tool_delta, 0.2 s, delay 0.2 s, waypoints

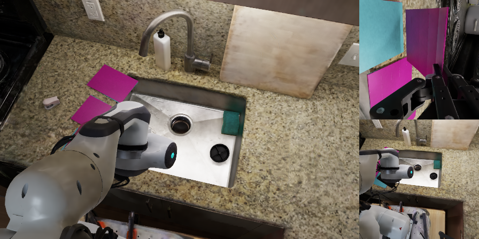R -290 875 405, -79 47 40, -42 -88 20, 2. Camera 1023, 0 89 46, 100 0 0

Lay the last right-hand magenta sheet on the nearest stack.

R514507512495501501498
